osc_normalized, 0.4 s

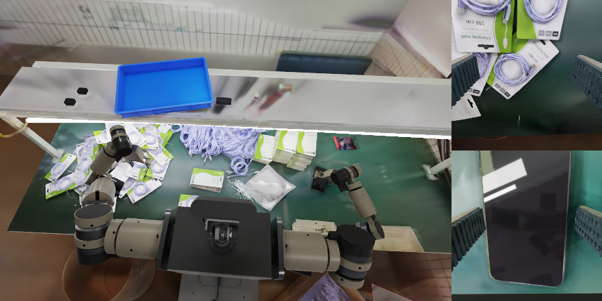R 444 -547 15, 25 9 -96, -31 -93 -16, 76. L 378 443 169, -1 0 -100, -4 -100 1, 76. Camera -107 -5 1242, 50 2 -87, 7 -100 2

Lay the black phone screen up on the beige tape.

[0.011, 0.028, -0.050, 0.000, 0.000, 0.000, -1.00, 0.000, 0.000, 0.000, 0.000, 0.000, 0.000, -1.00]
